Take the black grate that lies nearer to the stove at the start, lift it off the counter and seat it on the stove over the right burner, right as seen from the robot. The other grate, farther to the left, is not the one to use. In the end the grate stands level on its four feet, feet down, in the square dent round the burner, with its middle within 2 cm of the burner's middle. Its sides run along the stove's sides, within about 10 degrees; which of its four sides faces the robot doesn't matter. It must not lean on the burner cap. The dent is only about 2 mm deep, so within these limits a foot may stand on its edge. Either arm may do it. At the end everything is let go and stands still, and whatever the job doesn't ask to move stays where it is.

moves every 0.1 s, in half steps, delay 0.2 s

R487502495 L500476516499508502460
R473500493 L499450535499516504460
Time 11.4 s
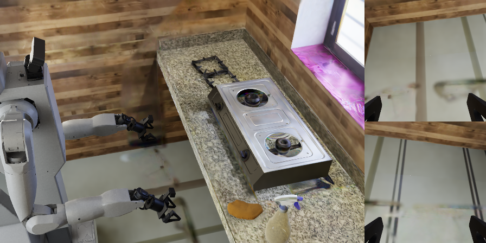C539 R494889559578562511526484405089e346857528 L459889701574562526522514404089e314857657 E500529

R463504490 L500430556503518505460
R473504493 L500444558506510502480
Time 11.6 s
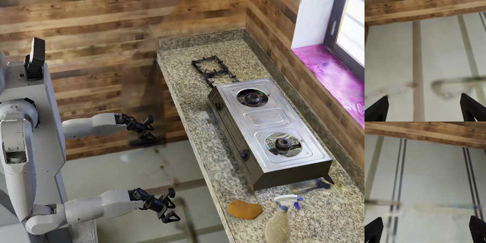C539 R493890559578562511526484405089e346857528 L459889699574563524520513403075e314857657 E500529

R475502493 L499450543504512501500
R473498491 L498448532499518504500
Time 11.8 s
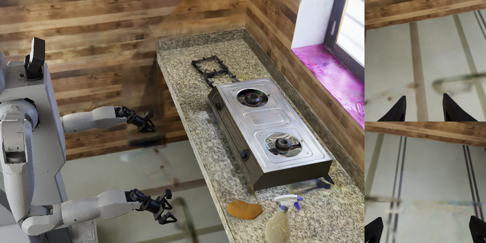C539 R489891558577563511526484405089e342857527 L459880706574564519513514402036e314855667 E500529

R468498490 L498442539500520506500
R475502493 L500448549505510503500
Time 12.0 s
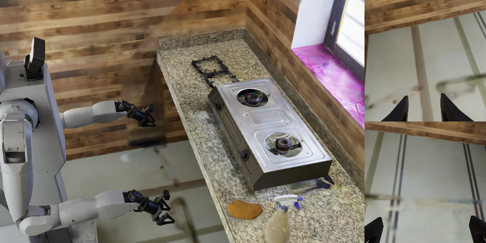C539 R486891557577563511526484405089e339857526 L459876708575565514508513401033e314854674 E500529

R475502493 L502444550506510502500
R473498491 L499446537499518504500
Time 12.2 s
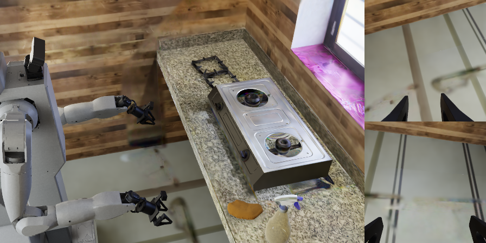C539 R483892556577563511526484405089e336856526 L459872712574567509501513401033e314851681 E500529

R468498490 L496440538498520506500
R475504492 L496452548505510503500
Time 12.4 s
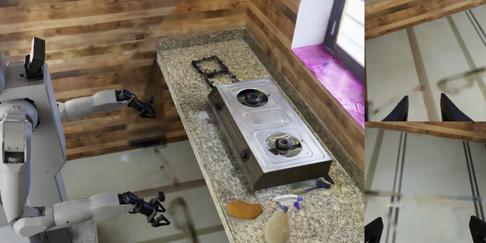C539 R481892555577563511526484405089e334856525 L460866715574567506496512401033e315848688 E500529

R475502493 L500446549506510502500e500454579
R473498491 L499448537501516504500e500444587
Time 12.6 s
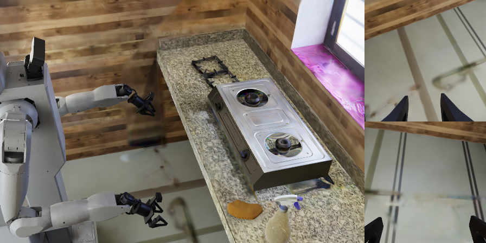C539 R478893554577563511526484405089e331856524 L459861718573568501490512401033e315845695 E500529

R468496490 L498442541500522506500
R475502492 L498446555505512503500
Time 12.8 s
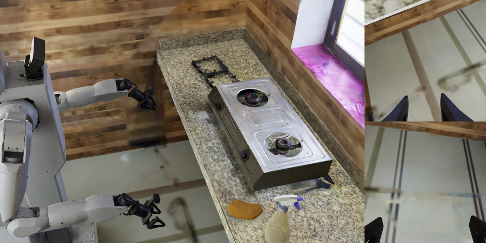C539 R476893553577563511526484405089e328855523 L460857720573569497486511402033e316841702 E500529

R475502493 L502440554506510502500
R473498491 L499446537499516504500
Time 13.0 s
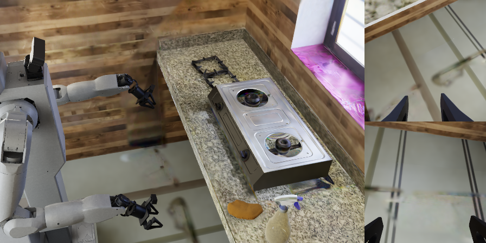C539 R472893552577563511526484405089e325854522 L459852724570571492479511403033e316835710 E500529

R468498490 L498444541498520506500
R473504491 L496454547503510503500
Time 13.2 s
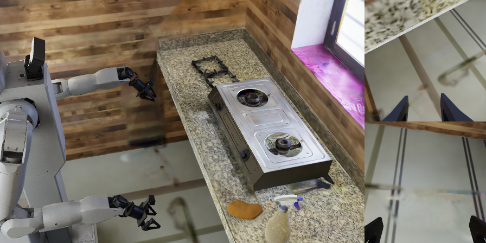C539 R470894551577563511526484405089e323854522 L460846728570571489474511404033e317830716 E500529

R475502493 L501442550506508502500e503434559
R473498491 L500442539501516502500e507426562
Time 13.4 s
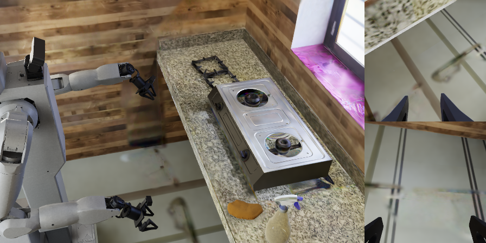C539 R467894550577563511526484405089e320853521 L459843730567572484468509406033e318825721 E500529

R470496490 L495440542500520506500
R475502492 L498442555506510502500
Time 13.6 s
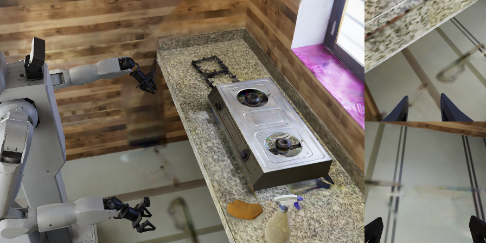C539 R465894550577563511526484405089e317852520 L460838733566572481464508407033e319820726 E500529

R475500493 L503438550504510501500
R473498491 L500444541501516504500
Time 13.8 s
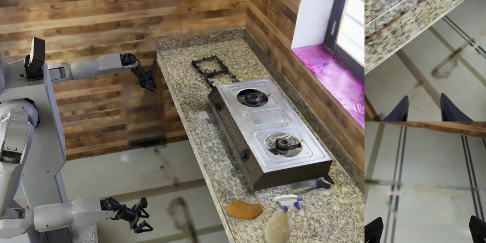C539 R462895549577563511526484405089e315852519 L459835735563574476458506409033e320815730 E500529

R468498489 L498442547501518504500
R475504493 L501444544504510501500
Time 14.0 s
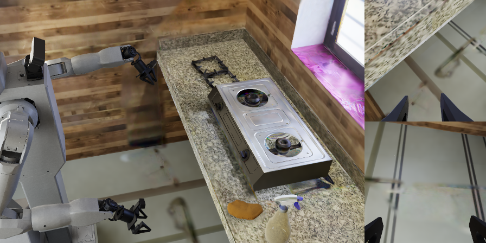C539 R459895548577563511526484405089e312851518 L460827740562574473453507412033e322808734 E500529

R475502493 L501436550504508501500
R473498491 L499438543501516502500
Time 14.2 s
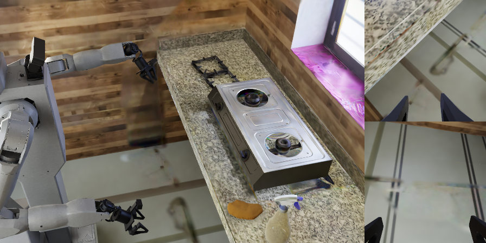C539 R456896546577563511526484405089e309849518 L460823743558575469448505415033e324804737 E500529

R468498489 L499436551501518504500
R473502493 L502446542502510501500
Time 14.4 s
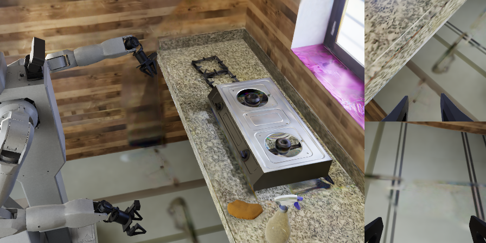C539 R454896546577563511526484405089e307848517 L460818747556576466444505418033e326799739 E500529

R475500493 L502442542504508501500
R488496497 L497464528502506501500
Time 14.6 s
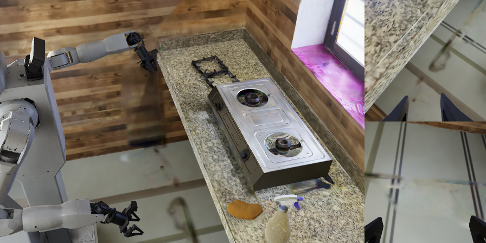C539 R450896544577563511526484405089e304847516 L460813750553576462439504421033e330796740 E500529

R483496494 L499454535501510502500
R475500493 L497446536499516504500
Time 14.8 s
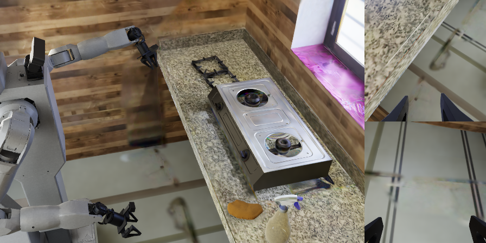C539 R449897544577563511526484405089e302846516 L460809753551577461436504423033e332793741 E500529

R475500493 L500448539501512502500e532458511
R479502494 L504440538502510499500e529458510
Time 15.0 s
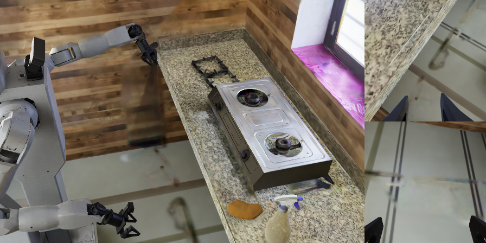C539 R447897543577563511526484405089e300845515 L460807755548577459433502426033e334791742 E500529

R485498496 L501448529500510500500
R486494496 L499458529500506500500
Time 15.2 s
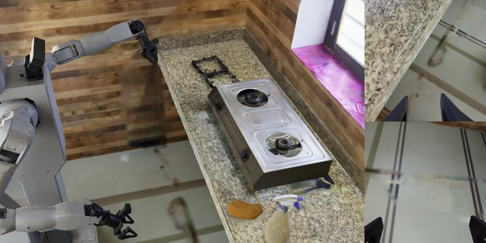C539 R444897542577563511526484405089e298844514 L460802758545578457429502429033e338788742 E500529

R486498496 L500470523500506500500
R490496497 L500480515499506502500
